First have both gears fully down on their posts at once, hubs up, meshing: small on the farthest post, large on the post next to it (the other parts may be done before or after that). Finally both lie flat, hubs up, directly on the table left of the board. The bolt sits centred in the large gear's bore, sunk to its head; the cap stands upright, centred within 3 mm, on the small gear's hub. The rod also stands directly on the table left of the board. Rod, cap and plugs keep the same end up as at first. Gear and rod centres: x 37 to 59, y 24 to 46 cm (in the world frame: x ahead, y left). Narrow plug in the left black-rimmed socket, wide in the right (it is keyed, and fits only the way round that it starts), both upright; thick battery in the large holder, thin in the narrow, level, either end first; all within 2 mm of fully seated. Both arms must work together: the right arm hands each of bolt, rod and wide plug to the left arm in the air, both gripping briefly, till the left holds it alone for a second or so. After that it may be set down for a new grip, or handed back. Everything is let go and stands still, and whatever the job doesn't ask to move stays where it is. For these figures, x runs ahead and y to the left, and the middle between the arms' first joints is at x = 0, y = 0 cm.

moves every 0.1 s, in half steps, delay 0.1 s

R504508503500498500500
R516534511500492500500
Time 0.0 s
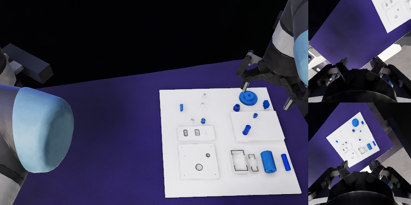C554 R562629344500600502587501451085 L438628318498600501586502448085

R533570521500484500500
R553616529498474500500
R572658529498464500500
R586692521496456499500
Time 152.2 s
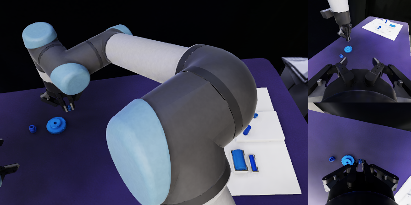C554 R429690380500600500592500539012 L409672331557564551567500426085

R336524390498484500490
R370524407500488500490
R413520434500492500490
R449516457
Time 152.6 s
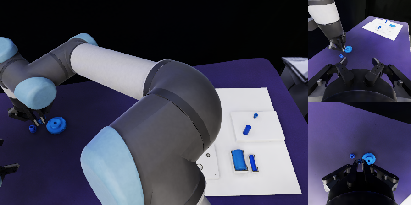C554 R410692368500600500590500544012 L409672331557564551567500426085

R474514476
R488512487
R495512493
R499510496
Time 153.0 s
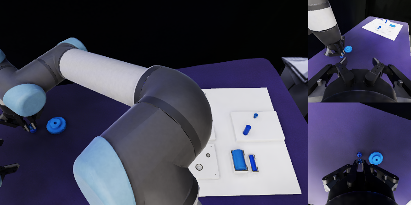C554 R405692365499600501589500546012 L409672331557564551567500426085

R502508498
R502504500
R504502501
hold
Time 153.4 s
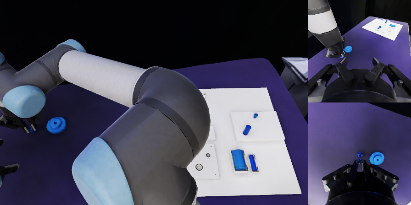C554 R405693364500600500589500546012 L409672331557564551567500426085

hold
hold
hold
hold
hold
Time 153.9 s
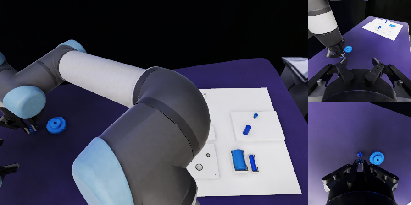C554 R405694364500600500589500546012 L409672331557564551567500426085

R500496502
R500496502
R498496502
R498496502
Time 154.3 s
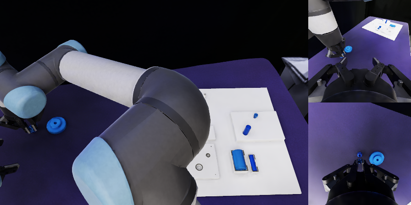C554 R405694364500600500589500546012 L409672331557564551567500426085

R498496500
R494496509
R491498516
R487500522
R485506524
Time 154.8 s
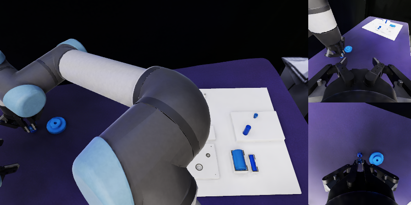C554 R405693365500600500589500546012 L409672331557564551567500426085

R488510520
R491512515
R496512509
R499514504
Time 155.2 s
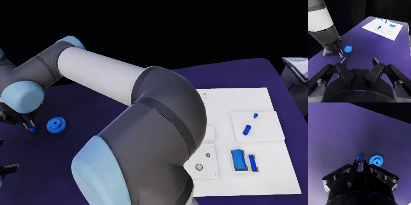C554 R403693367499600501589500546012 L409672331557564551567500426085

R500516502
R500518500
R500518500
R500518500
